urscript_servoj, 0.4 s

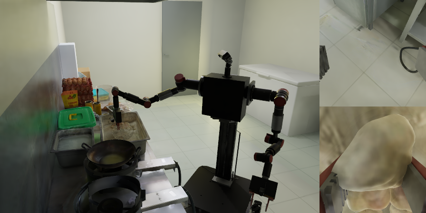R joints 149 -44 -68 -47 1 116 -11, 429 -737 74, -1 1 -100, -61 -79 0, 34. L joints -80 -89 104 -102 17 45 -21, 554 391 -92, 75 1 -66, 1 -100 0, 70. Torso joints 573. Base. Head -56 41. Camera 1765 481 901, -80 -49 -34, -52 85 0
servoj([2.5982, -0.7739, -1.1879, -0.8217, 0.0230, 2.0315, -0.1948]) # right
rq_move(129) # right
servoj([-1.3891, -1.5480, 1.8150, -1.7718, 0.2974, 0.7778, -0.3734]) # left
rq_move(0) # left
set_torso([0.573])
set_base([0.000, 0.000, 0.0000])
set_head([-0.9846, 0.7147])

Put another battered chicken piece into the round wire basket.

servoj([2.6171, -0.7567, -1.1918, -1.0211, 0.0378, 2.1474, -0.1952]) # right
rq_move(138) # right
set_base([0.000, 0.000, 0.0003])
